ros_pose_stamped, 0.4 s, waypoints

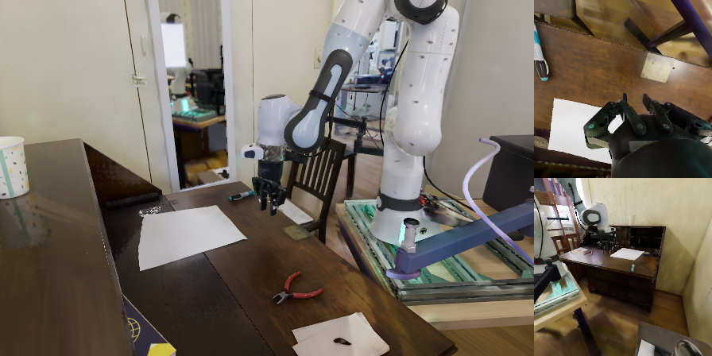R 390 -40 63, 5 1 -100, -63 78 -2, 38. Camera 452 858 541, -6 -92 -38, -100 6 0
pose: {position: {x: 0.3903, y: -0.0400, z: 0.0629}, orientation: {x: -0.332, y: 0.943, z: -0.003, w: 0.025}}
gripper: {position: 0.0382}

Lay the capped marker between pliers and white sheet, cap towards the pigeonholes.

pose: {position: {x: 0.4467, y: -0.2145, z: 0.0529}, orientation: {x: -0.309, y: 0.951, z: 0.003, w: 0.018}}
